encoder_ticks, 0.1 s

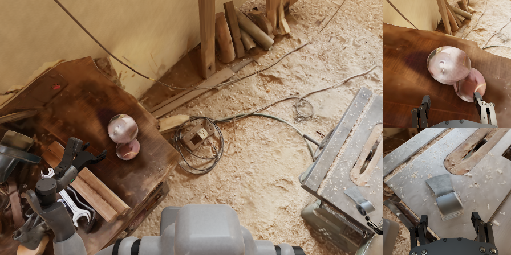R joints -73 53 63 -56 51 -5 70, 154 -710 78, 77 14 -62, 18 -98 0, 72. L joints 24 42 -57 -118 -15 60 -69, 361 438 187, 76 -30 -58, -35 -93 3, 72. Camera 69 53 1215, 36 1 -93, 4 -100 1
1214,2649,2762,1407,2625,1990,2847,72,2316,2526,1403,702,1875,2726,1258,72

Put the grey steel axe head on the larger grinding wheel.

1256,2673,2705,1400,2624,1994,2807,72,2316,2526,1403,702,1875,2726,1258,72
